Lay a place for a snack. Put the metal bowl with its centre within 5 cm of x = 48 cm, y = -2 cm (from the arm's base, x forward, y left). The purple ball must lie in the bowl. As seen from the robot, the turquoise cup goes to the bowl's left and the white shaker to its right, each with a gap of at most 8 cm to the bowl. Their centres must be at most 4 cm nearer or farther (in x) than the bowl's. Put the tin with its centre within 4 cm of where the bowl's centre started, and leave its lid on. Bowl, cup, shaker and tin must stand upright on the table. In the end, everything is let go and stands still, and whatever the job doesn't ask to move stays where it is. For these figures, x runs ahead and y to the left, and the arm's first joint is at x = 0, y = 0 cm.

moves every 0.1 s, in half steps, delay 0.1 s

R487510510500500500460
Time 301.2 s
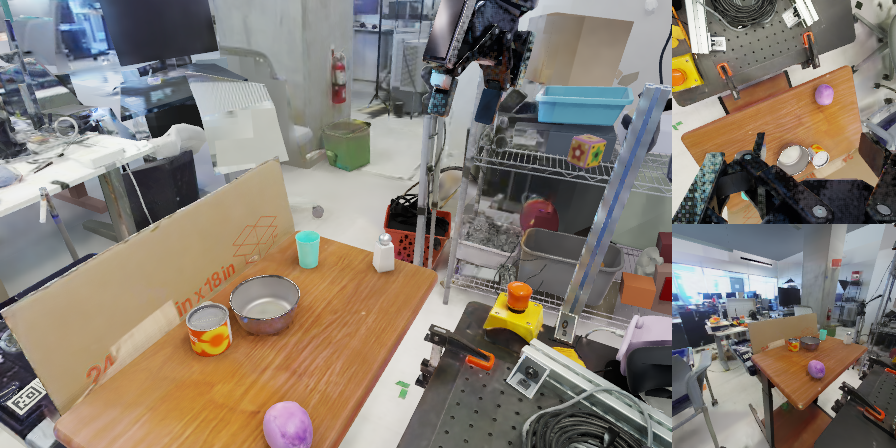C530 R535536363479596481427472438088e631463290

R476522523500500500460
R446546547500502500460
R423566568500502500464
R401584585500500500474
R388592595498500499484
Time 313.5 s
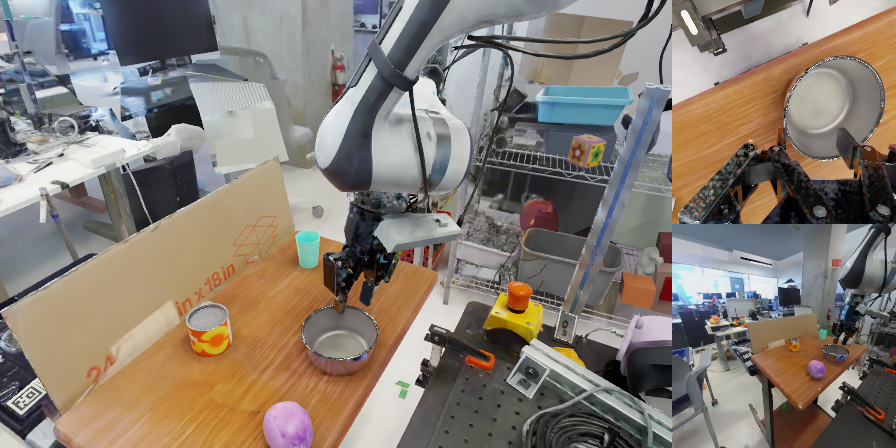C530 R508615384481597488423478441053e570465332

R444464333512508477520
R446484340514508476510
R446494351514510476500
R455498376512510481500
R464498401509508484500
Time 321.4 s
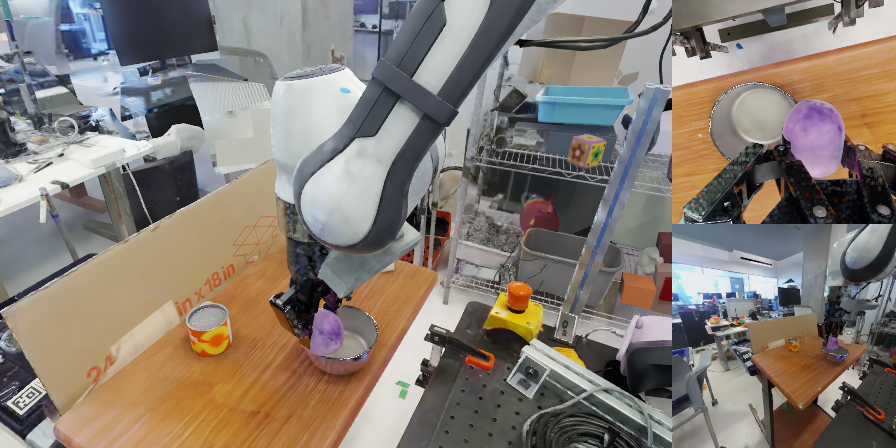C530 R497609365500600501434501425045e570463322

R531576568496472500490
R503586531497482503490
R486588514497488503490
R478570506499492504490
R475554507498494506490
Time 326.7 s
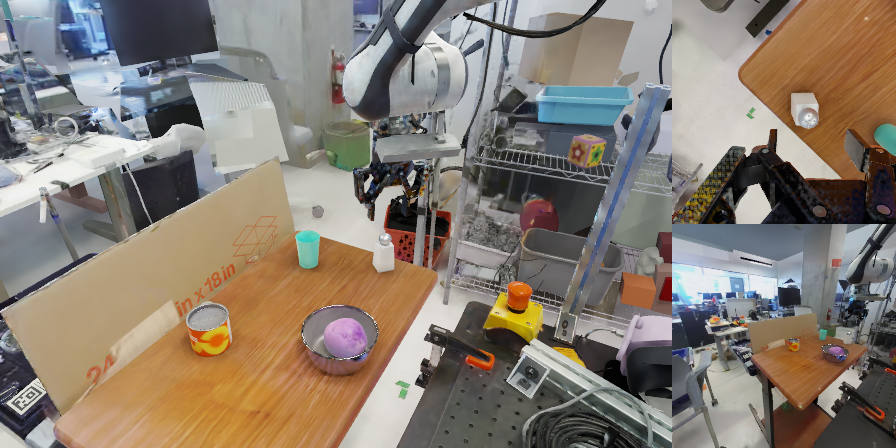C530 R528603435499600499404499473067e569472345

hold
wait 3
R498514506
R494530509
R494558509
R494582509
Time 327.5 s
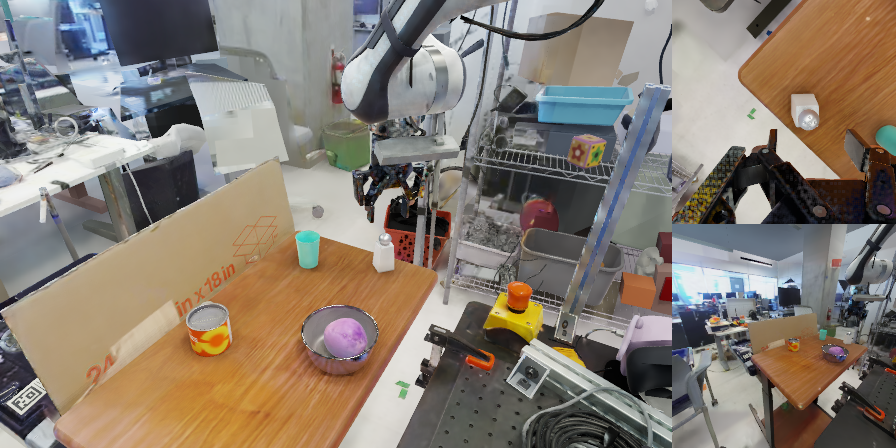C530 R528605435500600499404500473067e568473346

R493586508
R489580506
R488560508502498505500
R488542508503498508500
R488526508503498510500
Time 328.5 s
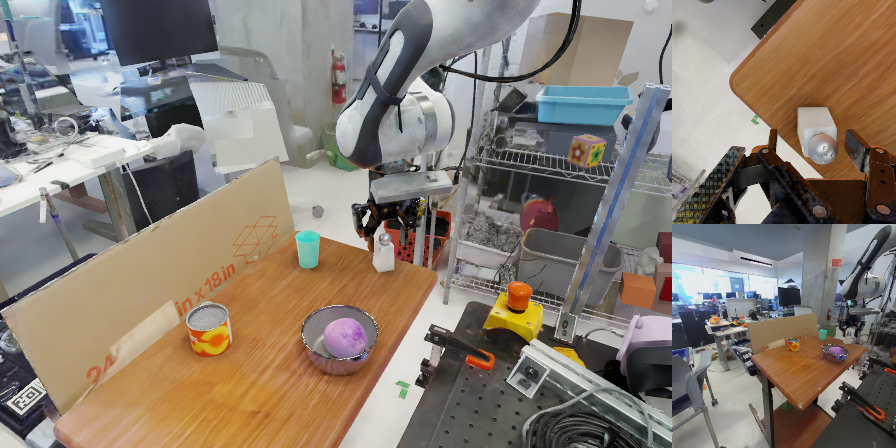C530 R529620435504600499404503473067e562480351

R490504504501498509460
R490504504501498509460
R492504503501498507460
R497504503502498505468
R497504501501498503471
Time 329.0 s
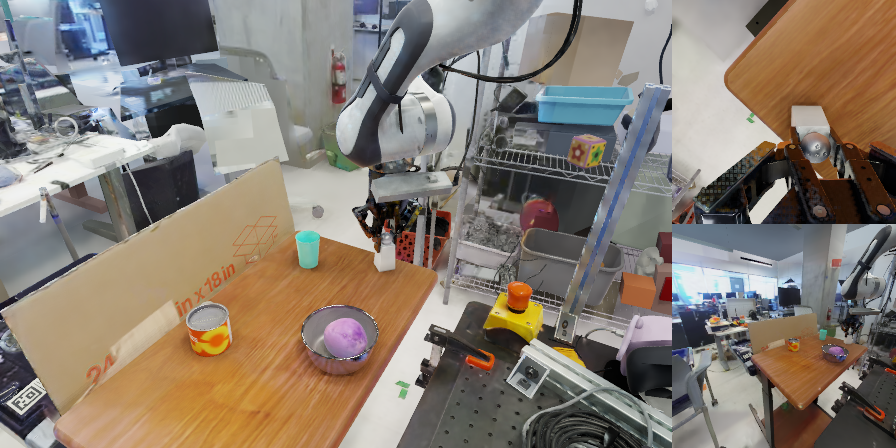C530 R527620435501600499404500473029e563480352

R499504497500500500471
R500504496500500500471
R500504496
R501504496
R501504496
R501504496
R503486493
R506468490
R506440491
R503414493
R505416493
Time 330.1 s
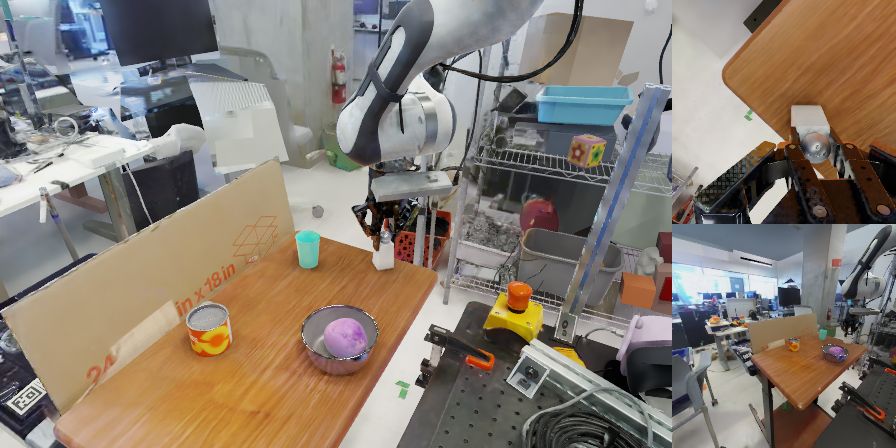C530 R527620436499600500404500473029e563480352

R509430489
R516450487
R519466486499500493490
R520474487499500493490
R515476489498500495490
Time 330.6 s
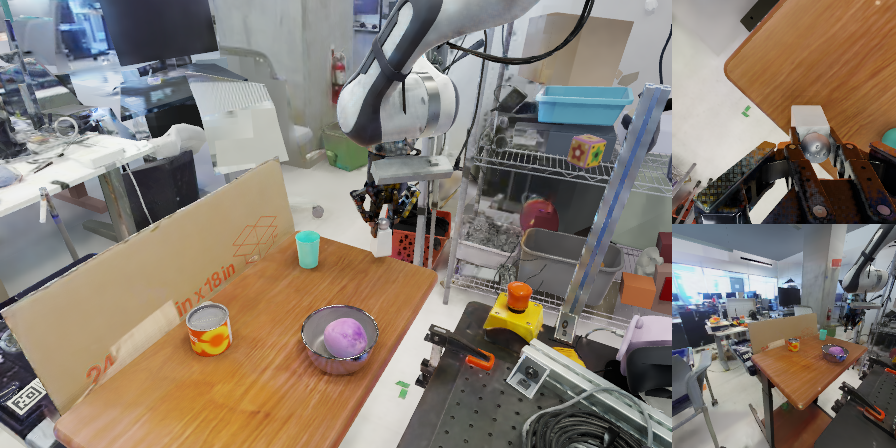C530 R526612436498600500404498472029e566477349

R510480491
R504486495
R501494498
hold
R499504502
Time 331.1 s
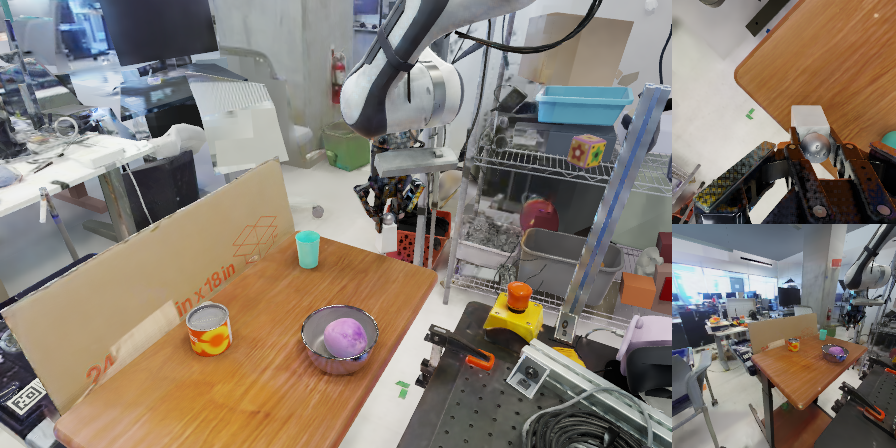C530 R527609435499600500404499472030e567474347

R499506504
R499504504
R499504504
R499504504
R499504504
R499504504
R499504504
R493502484500498500490
R488500465500496500490
R478500420500488500490
R470498382502482501490
R464494354504476501490
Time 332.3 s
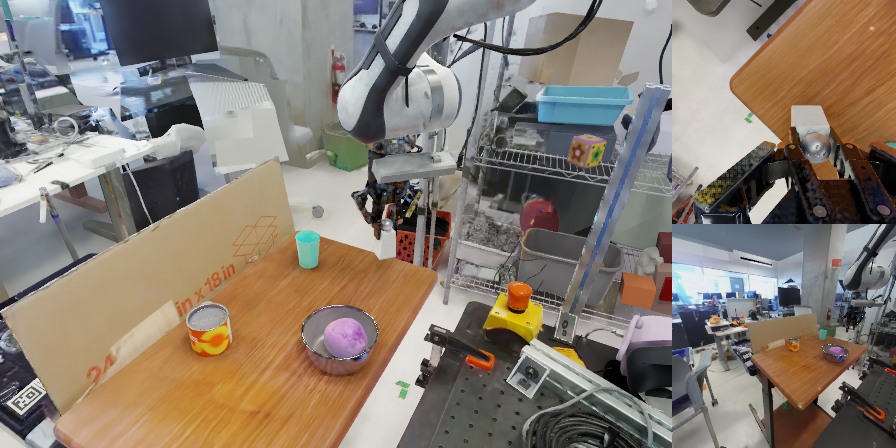C530 R526610429501600498405500469030e566474345

R463492336503474503490
R471506359502478505490
R481520387502482505490
R495530433502488505490
R502536468503494503490
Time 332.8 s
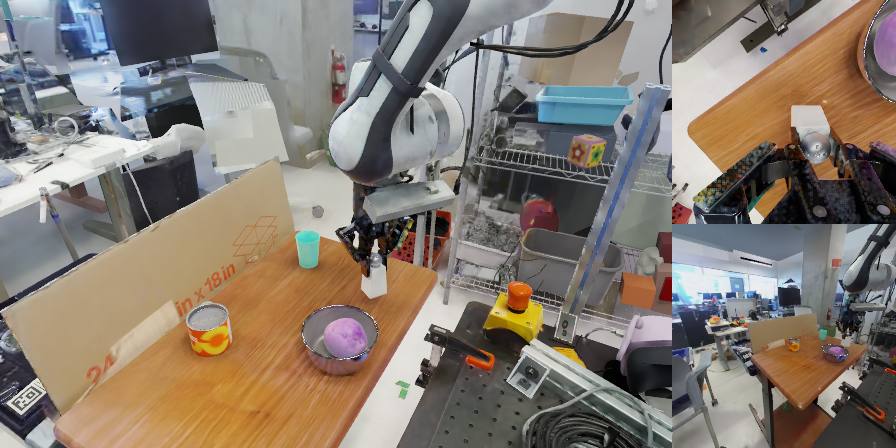C530 R519614405502600498410501456030e567469336

R503530493503498503490
R499526502
R496524505
R493520506
R493514506
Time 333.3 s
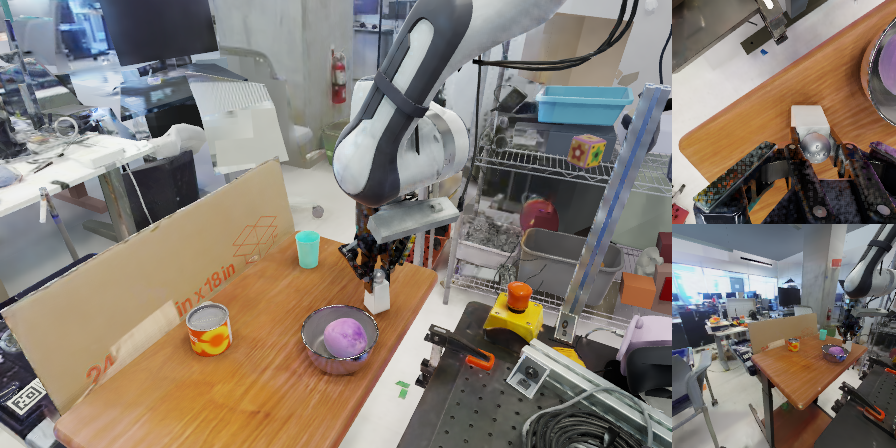C530 R520619402502600499411502455030e566469337

R493510506502498505490
R494508504501500507527
R497506501501500507527
R499506497500500504527
R499504497500498504519
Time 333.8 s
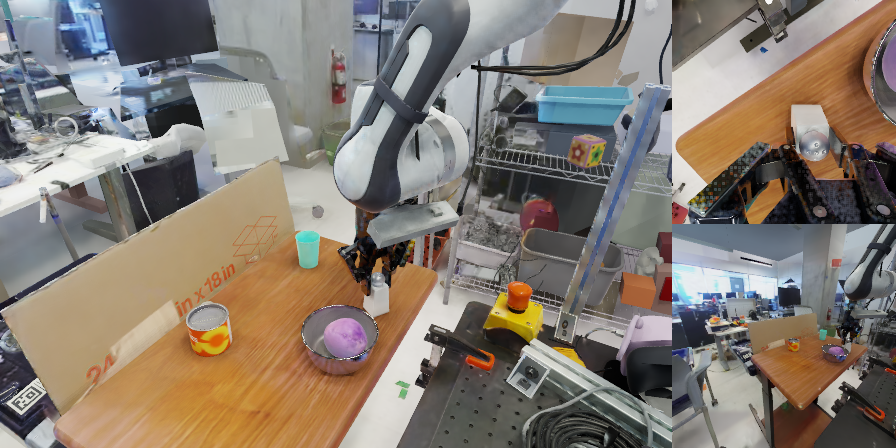C530 R520620402502600500411501455038e565470337

R496504499500498504509
R496502499
hold
hold
hold
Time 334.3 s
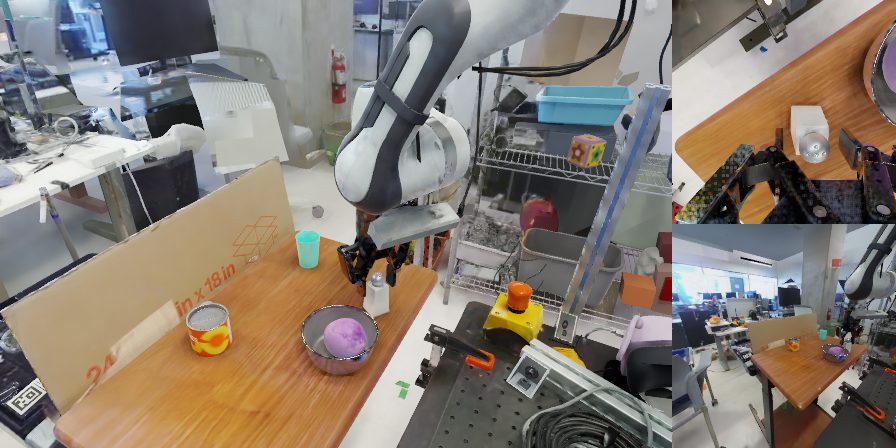C530 R520620402501600500411501455057e565470337

hold
hold
hold
hold
hold
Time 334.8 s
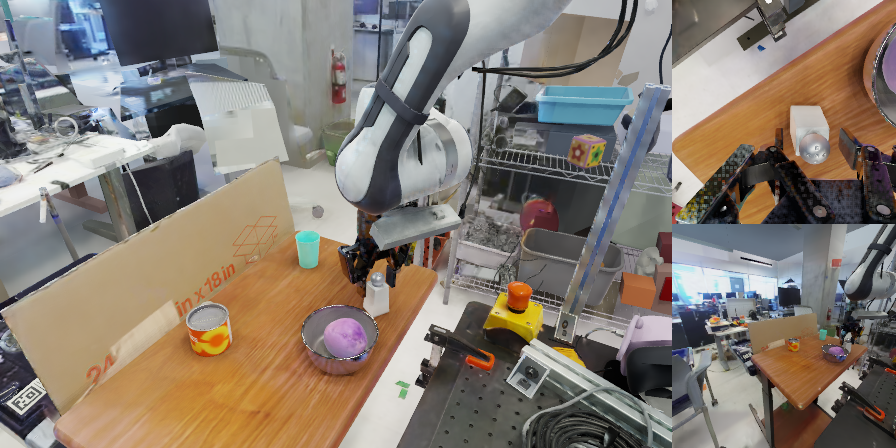C530 R520620402500600500411500454057e566470337

hold
R500482500
R500464500
R492428510500500500522
R485394520498500499522
R459402554497500497519
R433420587498500495509
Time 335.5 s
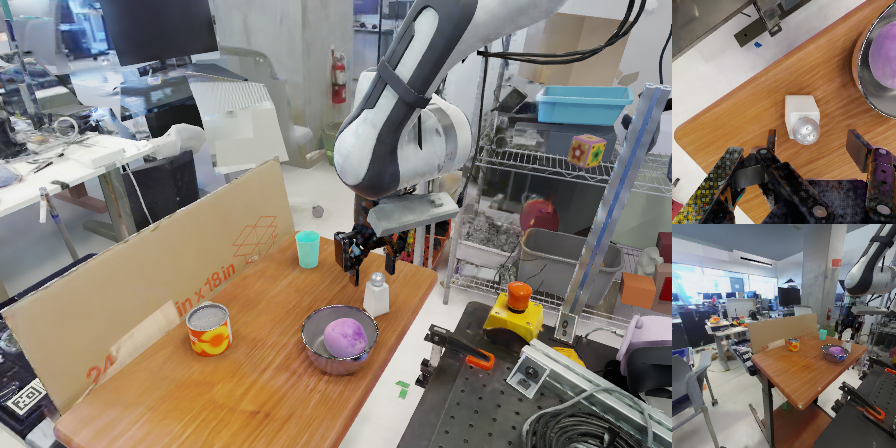C530 R517613404497600500411498454074e568468336

R411454613500502494500
R403484629499502491500
R400510636500502489500
R394522640498502488500
R403526623497502490500
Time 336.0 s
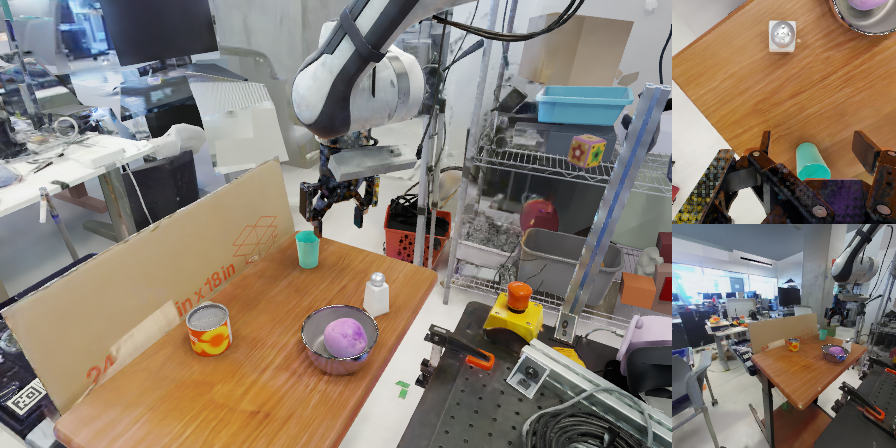C530 R502602422496600501412497453079e564473340

R412524607497504492500
R434520579496504494500
R451514558496504494500
R469508535496504494500
R479502520498504495500
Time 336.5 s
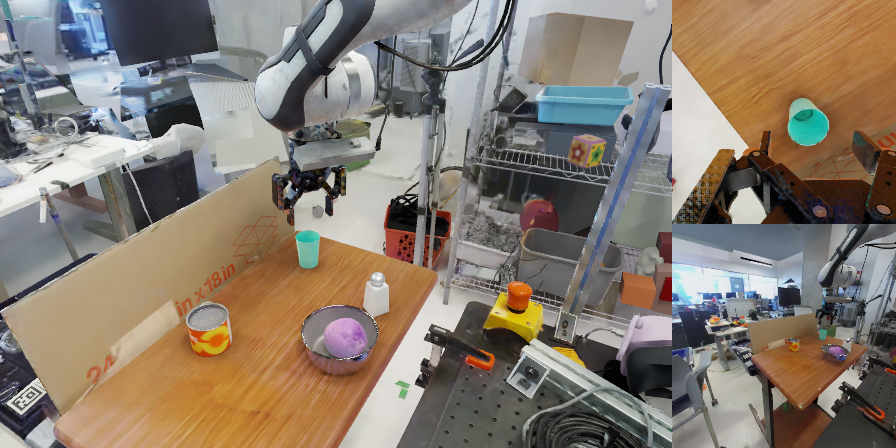C530 R490606437498600501412498453079e554486350

R487500510498504495500
R491498505498504495500
R495498502498504495500
R495500502498504495500
R497500503498504495500
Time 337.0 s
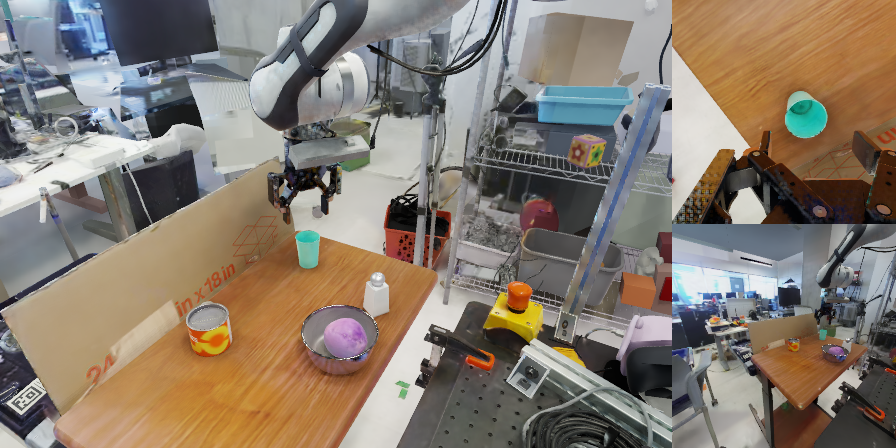C530 R488606438498600500412499453079e553488351

R499502504
R500502504
R502502505
R505500504
R506498502
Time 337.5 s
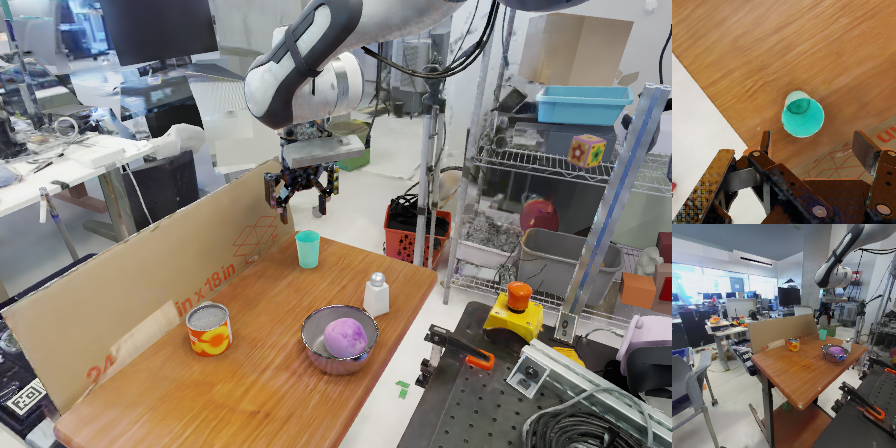C530 R487606439499600499411499454079e552490352

R506498502
R506496500
R506498500
R504498500
R503498499
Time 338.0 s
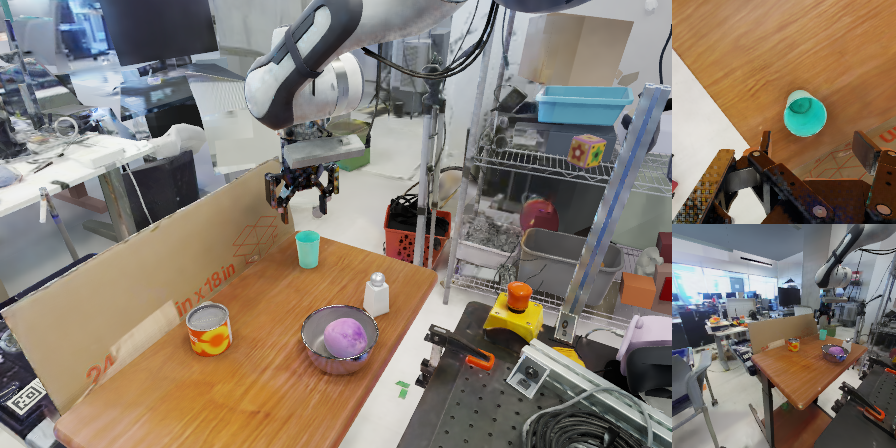C530 R487606439500600500411500454079e552490352

R501498496
R501498496
R501498496
R503514499
R503530499
R503552499
R503570499
R500568500
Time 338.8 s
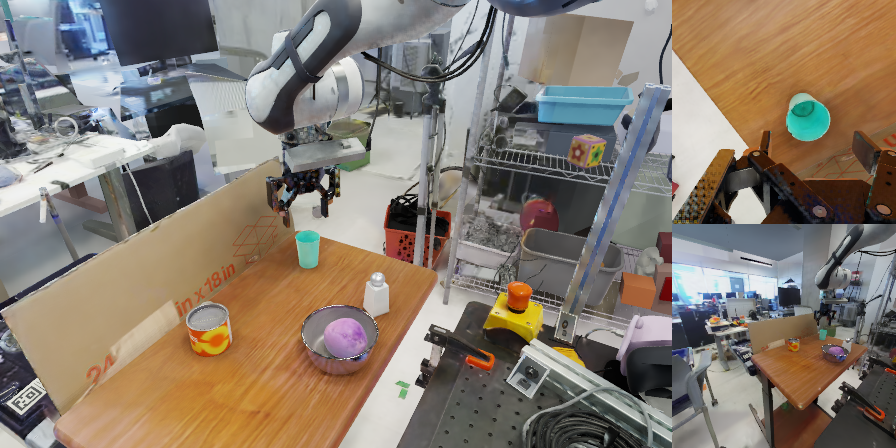C530 R488609439502600499411501454079e551491353

R497560501
R495544502502500505500
R491530501501500507500
R489518500501500507500
R488512502501500507500
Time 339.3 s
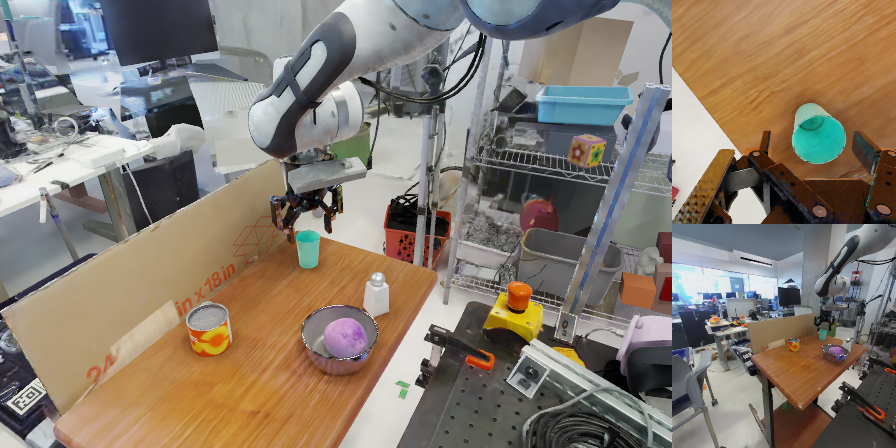C530 R490617438503600499411503454079e550495354

R488510502501500507460
R488508502501500507460
R488508502501500507460
R488508502501500507460
R492510499501502507460
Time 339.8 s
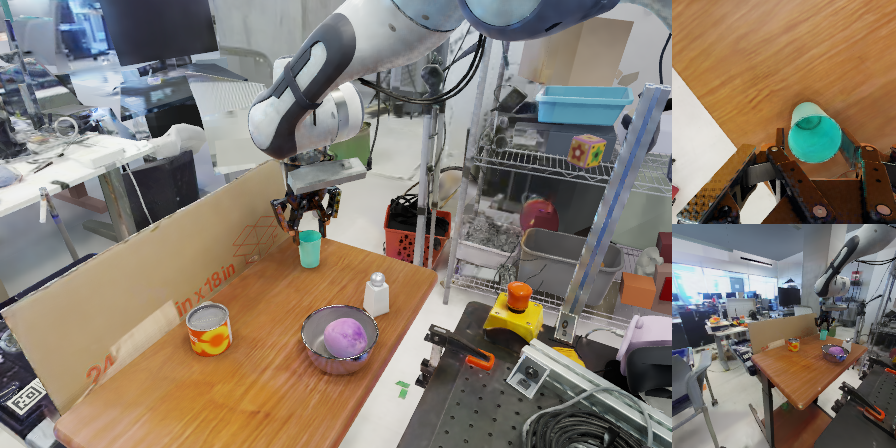C530 R489617439503600500411502454052e550495354

R494510498500502506460
R498510495498502506460
R499510493499500504460
R499510491
R499510491
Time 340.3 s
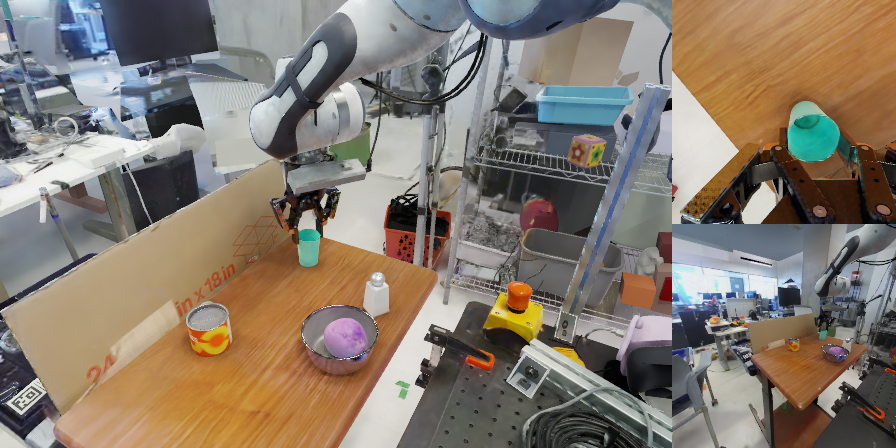C530 R488617440500600500411501455050e550495355

R500510489
R502510490
R503492486
R507474483
R503448486
R503420488
R502424490
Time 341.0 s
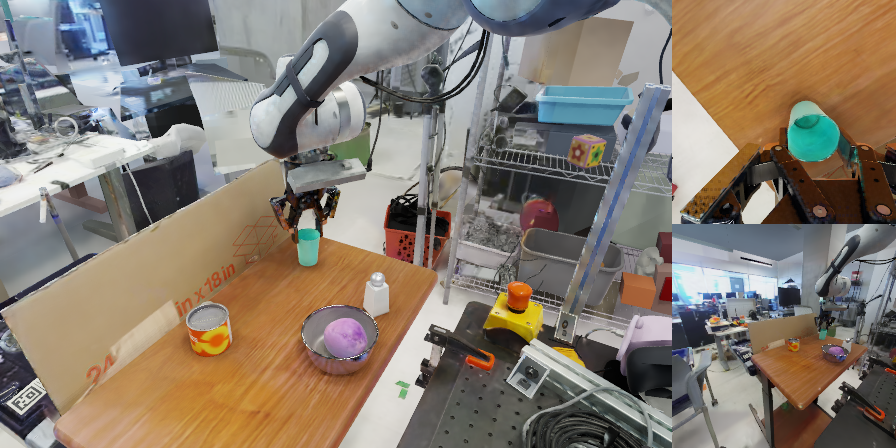C530 R488616440500600501411500455049e550494354

R508438486
R513460484
R516476483495498496490
R515482484496498494490
R515482484496498494490
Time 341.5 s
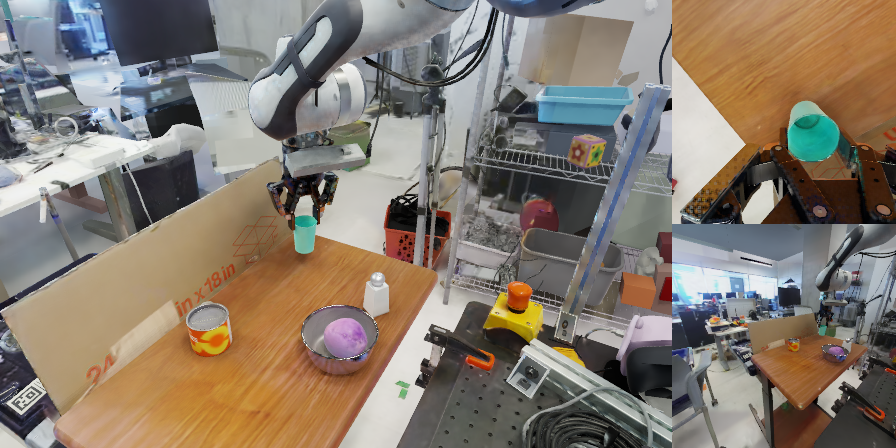C530 R487610440498600501411499455049e552491353

R511480489
R509482493
R508488497
R506496500
R506502502
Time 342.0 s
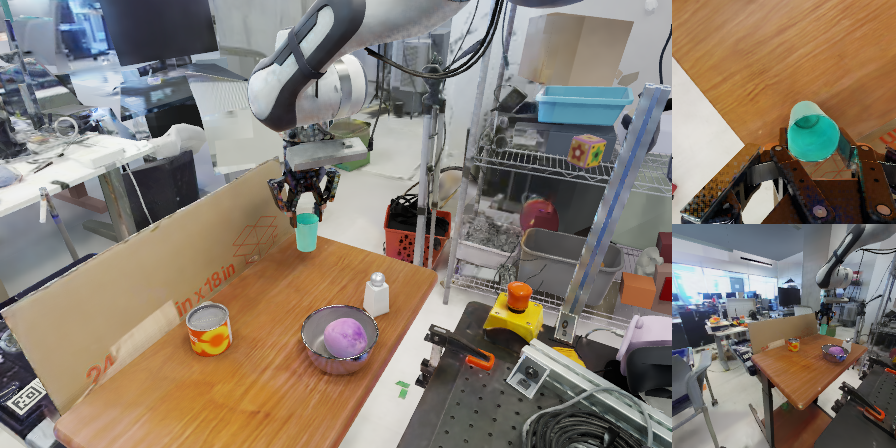C530 R488607438499600499411499455050e553489352

R503506503
R500504504
R499504504
R498502506
R498502506
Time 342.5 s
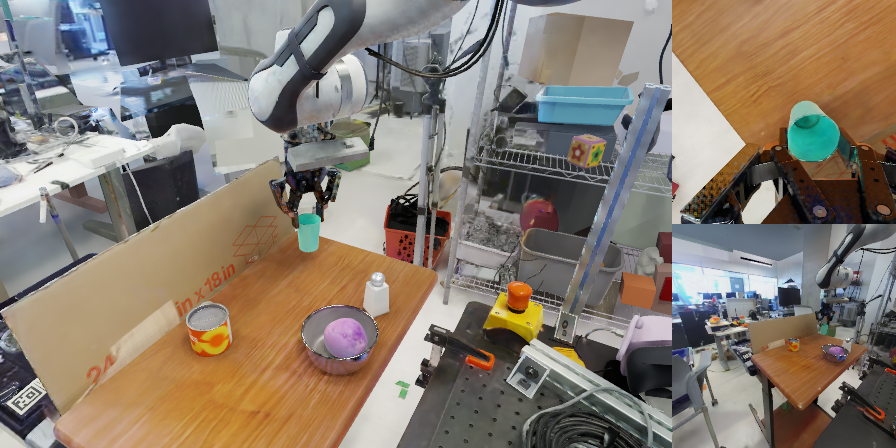C530 R489607438500600499411500455049e553489352

R496502505
R497502503
R497502503
R495486496
R496468488
R495456444
R497446402
R500454356
R502466328
R507478317501506503490
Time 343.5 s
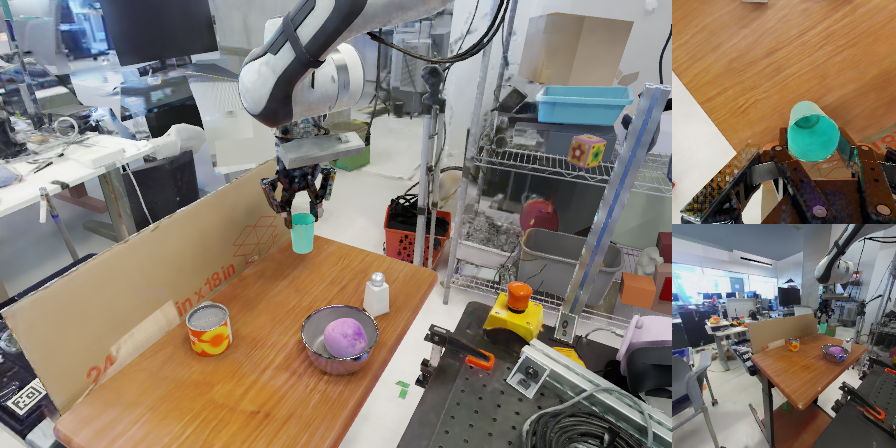C530 R486602426501600499412500452049e554482345

R512486315501506503490
R516490317501506503490
R517488319501508503490
R514488320503508503490
R510486321502508505490
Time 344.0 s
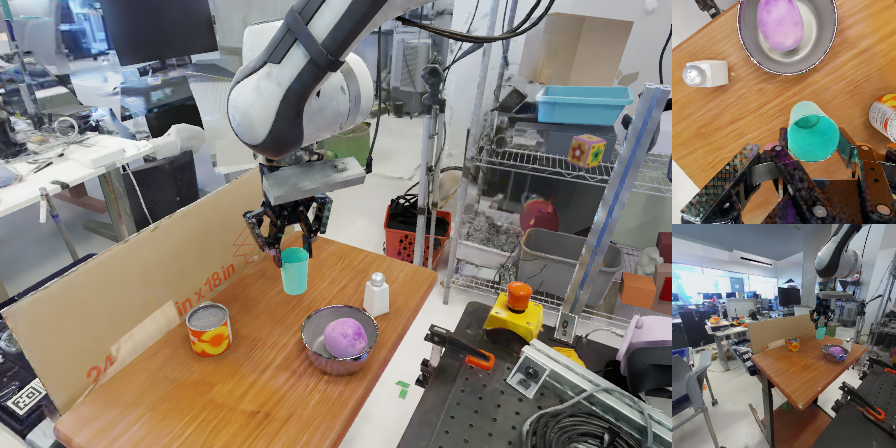C530 R485601397502600499412501452049e559471332

R507488322502506505490
R506490324502506505490
R507510333502506505490
R506528341502508505490
R507554386502508505490
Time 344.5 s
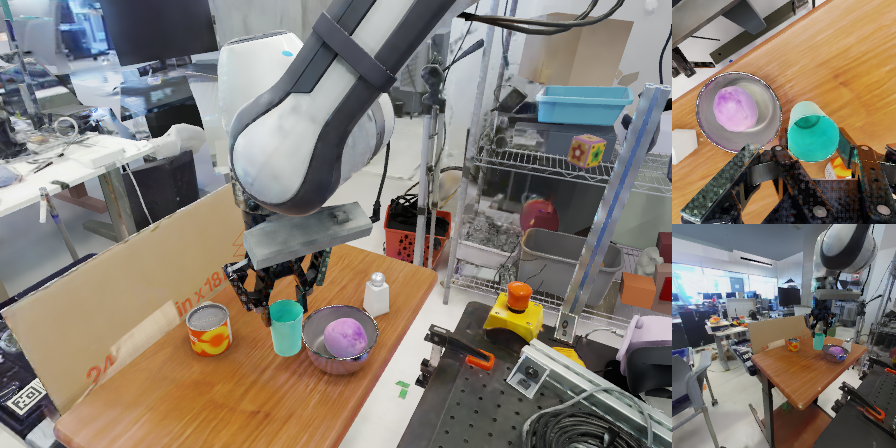C530 R484602361502600499412501452049e566464320

R506572431502508505490
R504570474501508503490
R499566497501508503490
R492552503501508503490
R488542502500508504490
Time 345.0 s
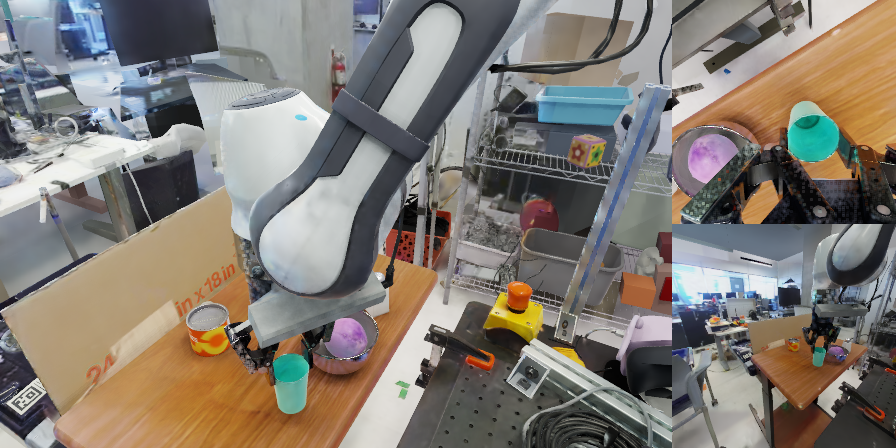C530 R487613349501600500413501451049e563465318

R487530501499508504490
R486522498499508504490
R486514498499508504490
R484508498499508504490
R486506497499508504521
